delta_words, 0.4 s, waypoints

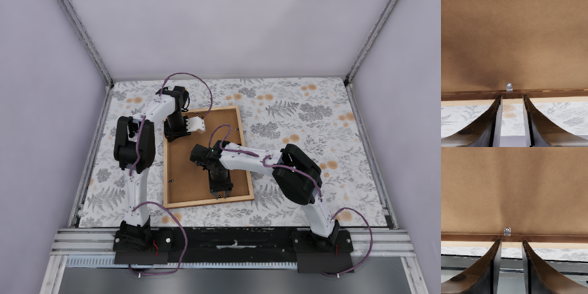R -17 927 320, 0 100 -3, 99 0 11, 24. L -221 924 565, -1 100 -2, 11 -2 -99, 22. Camera 959, -2 87 49, 100 2 0

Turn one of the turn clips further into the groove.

R right 1 down 16 near 1 tipaway 0 close 1 L left 2 down 15 away 1 tipaway 0 close 1
